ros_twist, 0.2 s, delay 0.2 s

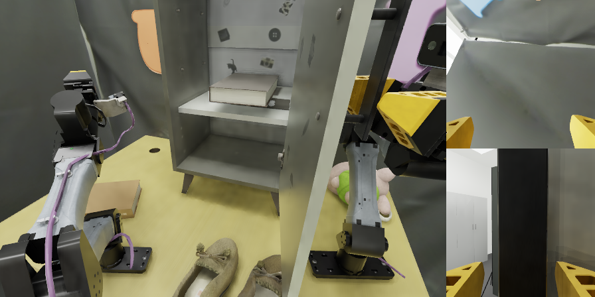R -164 -140 498, -19 90 40, 98 21 1, 50. L 216 387 413, 86 31 41, 39 13 -91, 70. Camera -407 3 561, 89 2 -46, 3 -100 0

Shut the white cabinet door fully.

right_twist: {linear: {x: 0.000, y: 0.000, z: 0.000}, angular: {x: 0.00, y: 0.00, z: 0.00}}
right_gripper: {position: 0.050}
left_twist: {linear: {x: 0.001, y: -0.001, z: -0.001}, angular: {x: 0.00, y: 0.00, z: 0.00}}
left_gripper: {position: 0.070}
